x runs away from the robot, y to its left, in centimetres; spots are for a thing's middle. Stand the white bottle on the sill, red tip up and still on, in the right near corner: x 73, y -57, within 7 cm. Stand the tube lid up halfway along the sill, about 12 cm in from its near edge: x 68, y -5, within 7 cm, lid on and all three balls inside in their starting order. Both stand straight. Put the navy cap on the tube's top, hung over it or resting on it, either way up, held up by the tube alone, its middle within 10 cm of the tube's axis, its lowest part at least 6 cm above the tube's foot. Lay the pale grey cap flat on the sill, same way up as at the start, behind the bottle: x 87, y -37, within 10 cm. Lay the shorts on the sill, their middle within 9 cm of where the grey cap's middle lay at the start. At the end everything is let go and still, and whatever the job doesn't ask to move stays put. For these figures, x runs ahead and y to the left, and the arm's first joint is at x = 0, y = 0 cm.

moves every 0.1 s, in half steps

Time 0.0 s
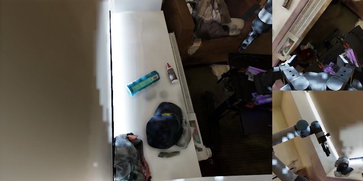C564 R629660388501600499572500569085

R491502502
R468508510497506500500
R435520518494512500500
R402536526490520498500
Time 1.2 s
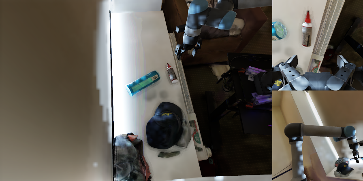C564 R569703402505598480594502534085

R416640503490522492500
R441612500492518494500
R465572497496510496500
R486534496
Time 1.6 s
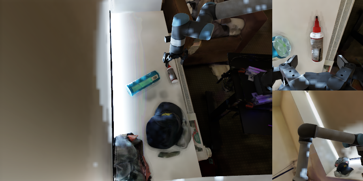C564 R559721402506597475597501524085

R497510497
R501504499
R501504499
R503504497
R503504497
R503504497
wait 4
R500512497500500500494
R500524494500500500494
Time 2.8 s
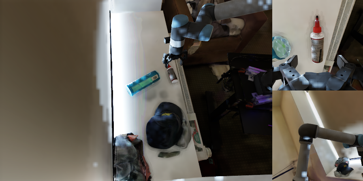C564 R559723402506597475597500524082

R502532493500500500494
R502532493
R502532493
R502532493
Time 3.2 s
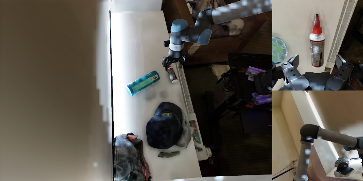C564 R559729400506597475597500524079

R500528494
R500528494500500500493
R500530494500500500493
R502532493500500500493
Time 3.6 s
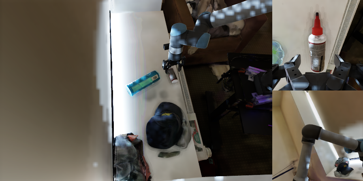C564 R559734399506597475597500524072

R502532493
R502532493
R500532494
R500528494
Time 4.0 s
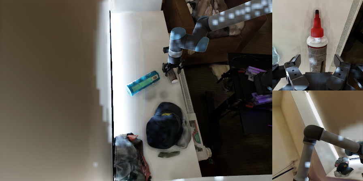C564 R560740398506597475597500524072

R500516497500500500460
R501506499500500500460
R500500500500500500460
R500500500500500500460
